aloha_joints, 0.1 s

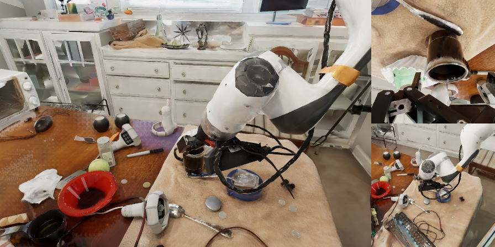R joints -28 25 42 -125 -83 139 115, 610 78 121, 45 -35 -82, 62 79 0, 84. Camera 383 528 511, 44 -73 -52, -85 -52 0
[-0.493, 0.437, 0.736, -2.183, -1.456, 2.423, 2.006, 1.00]

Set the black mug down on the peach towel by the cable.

[-0.493, 0.437, 0.735, -2.183, -1.456, 2.425, 2.006, 1.00]
